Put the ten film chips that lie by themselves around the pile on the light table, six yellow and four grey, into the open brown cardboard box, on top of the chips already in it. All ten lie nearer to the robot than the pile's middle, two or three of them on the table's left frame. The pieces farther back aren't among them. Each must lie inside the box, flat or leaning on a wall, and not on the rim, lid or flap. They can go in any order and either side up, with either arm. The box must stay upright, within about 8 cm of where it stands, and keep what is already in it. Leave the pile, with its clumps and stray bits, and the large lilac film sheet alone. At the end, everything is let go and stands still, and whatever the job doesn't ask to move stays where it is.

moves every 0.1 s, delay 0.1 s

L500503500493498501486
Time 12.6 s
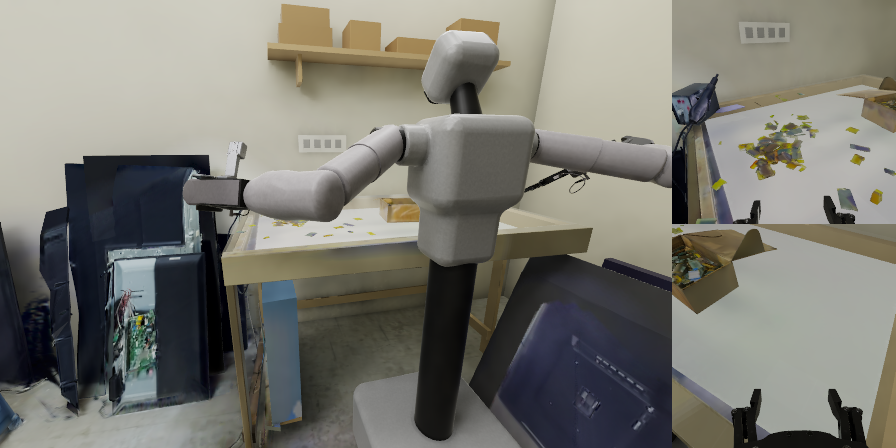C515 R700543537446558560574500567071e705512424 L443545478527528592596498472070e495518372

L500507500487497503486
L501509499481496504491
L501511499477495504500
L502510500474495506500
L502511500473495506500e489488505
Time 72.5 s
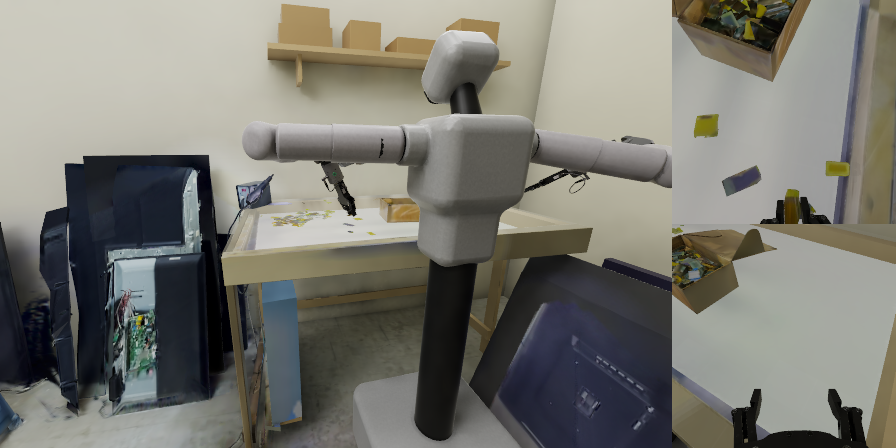C515 R700543537446558560574500567070e705512424 L523561515542589515545494411018e463495430

L556479543502507498490
L559483541502507499490
L560486540502506499490
L562491538502505499490
L562494537502505499490
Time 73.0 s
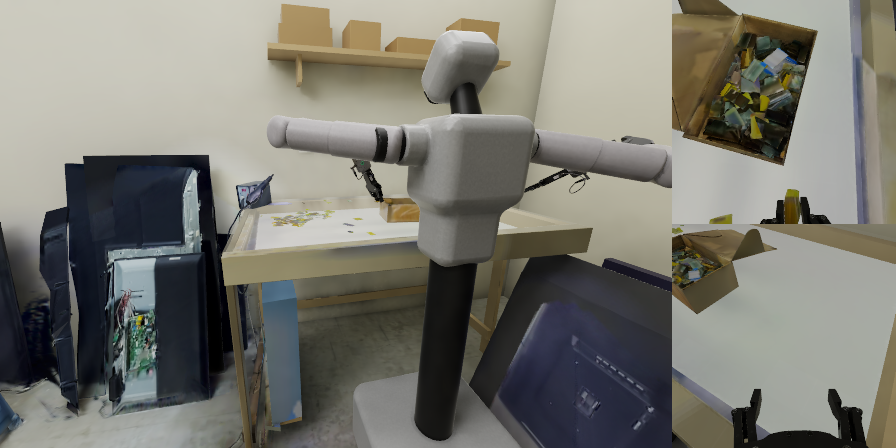C515 R700543537446558560574500567070e705512424 L553554536546588513536496407018e472491463

L562501533501504500490
L559507531502503500490
L555513525
L550516522501501500490
L540516516e533503525
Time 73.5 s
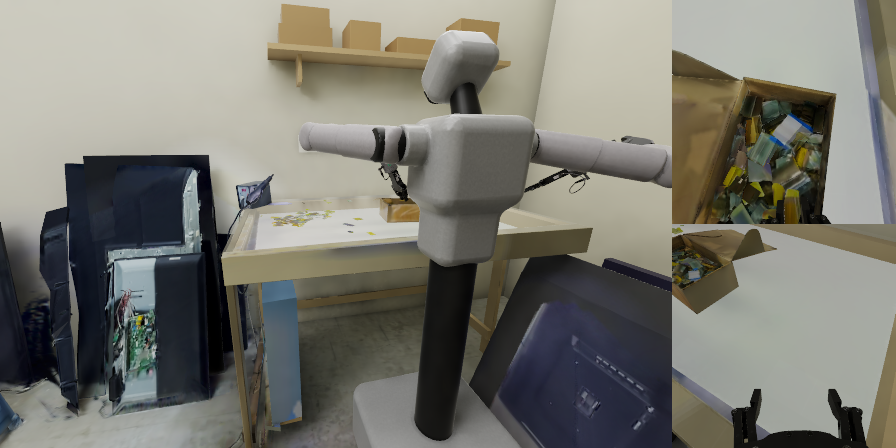C515 R700543537446558560574500567070e705512424 L581559551546588514531498405018e489493486

L533515511501501500490e527501518
L515509507
L505502502
L500499502
hold
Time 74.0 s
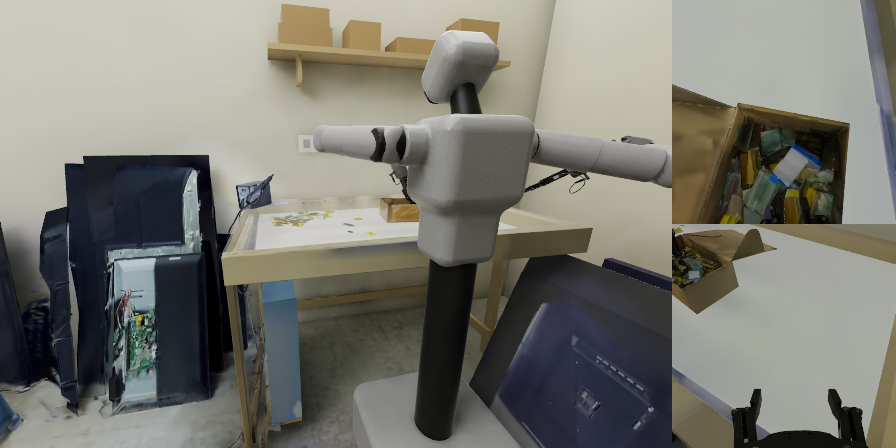C515 R700543537446558560574500567070e705512424 L589563553546588514531499405018e497494492

hold
hold
L501499501500500500527
L501499501500500500527
L493492500502503500521
L486485500503506500505
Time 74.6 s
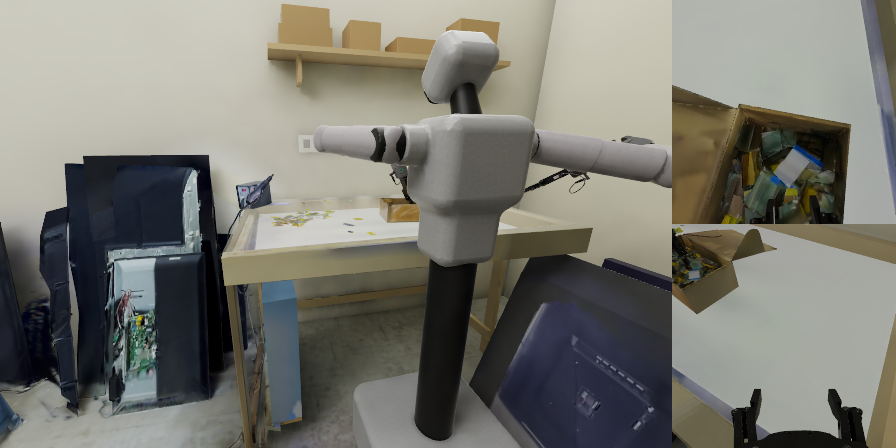C515 R700543537446558560574500567070e705512424 L589561553546588513528499404043e496492491

L475481499504509501500
L469480495505511501500
L461484489505514502500
L456488483504516503500
L451495476504518504500
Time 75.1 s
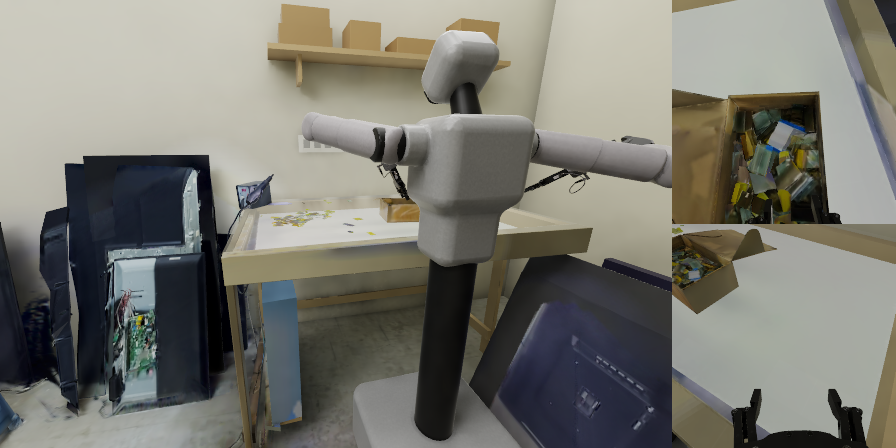C515 R700543537446558560574500567070e705512424 L573553548547588508504507400043e486485482

L449500472504519505500
L446506466502520506500
L445510463501521506500
L445514461501520506500
L445516460501520506500e482494466
